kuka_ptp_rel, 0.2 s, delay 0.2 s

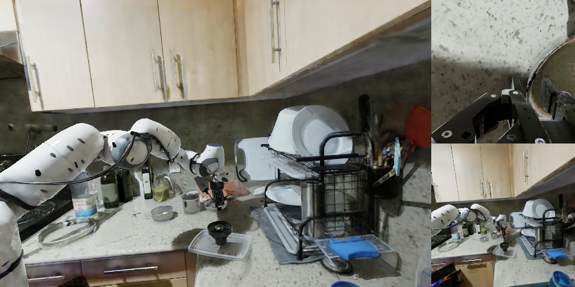R joints 3 55 5 -68 6 131 27, 792 128 27, 13 17 -98, 41 89 21, 28. Camera 83 -651 481, 68 73 -11, 72 -69 -7

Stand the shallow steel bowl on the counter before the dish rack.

PTP_REL {A1 0.19, A2 0.11, A3 -0.17, A4 0.36, A5 -0.20, A6 -0.38, A7 0.15}
GRIP(0.1)
